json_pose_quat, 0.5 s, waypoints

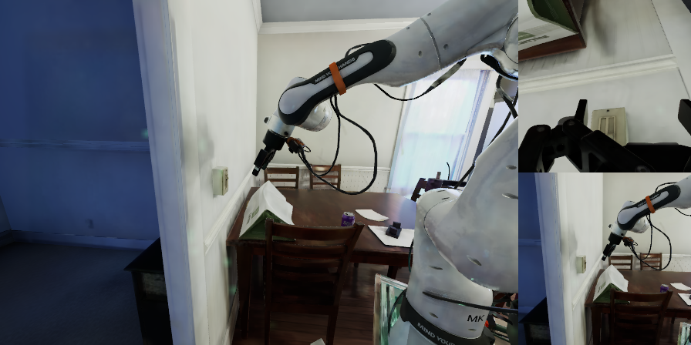R 76 524 423, -6 43 -90, -97 -24 -6, 88. Camera -464 152 570, 80 55 -22, 57 -82 2
{"arm": {"position": [0.076, 0.524, 0.423], "rotation": [0.157, -0.772, 0.595, 0.157], "gripper": 0.088}}

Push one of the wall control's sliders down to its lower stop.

{"arm": {"position": [0.088, 0.563, 0.442], "rotation": [0.165, -0.785, 0.554, 0.222]}}
